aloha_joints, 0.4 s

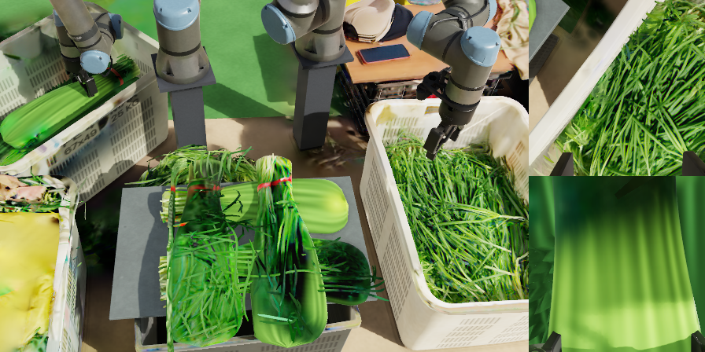R joints -194 -142 -142 17 92 138, -205 -518 206, 2 -2 -100, 88 47 1, 87. L joints -63 -105 -112 -52 89 -182, 532 324 497, 0 0 -100, -47 88 0, 88. Camera 1280 -354 1481, -61 19 -77, 27 96 3
[-1.105, -1.834, -1.954, -0.901, 1.558, -3.174, 1.00, -3.382, -2.475, -2.484, 0.296, 1.603, 2.414, 0.99]

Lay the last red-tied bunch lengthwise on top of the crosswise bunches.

[-1.105, -1.834, -1.954, -0.901, 1.558, -3.174, 1.00, -3.388, -2.455, -2.487, 0.279, 1.611, 2.409, 0.34]
